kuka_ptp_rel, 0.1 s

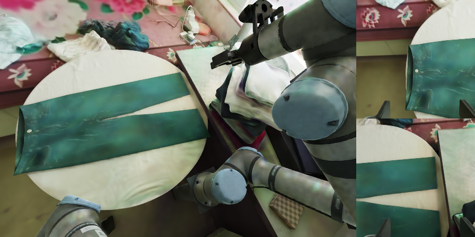R joints -73 -52 -111 -77 82 16, 371 -366 433, 51 1 -86, -2 -100 -3, 88. L joints -44 -52 -111 -85 71 43, 371 368 419, 49 3 -87, -1 -100 -3, 88. Camera 87 -12 749, 37 -34 -86, -37 -91 20

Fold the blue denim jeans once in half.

R: PTP_REL {A1 1.00, A2 1.17, A3 -1.81, A4 -0.15, A5 0.52, A6 -1.75}
R: GRIP(50.6)
L: PTP_REL {A1 -0.37, A2 0.60, A3 -1.67, A4 0.20, A5 0.10, A6 2.76}
L: GRIP(50.6)
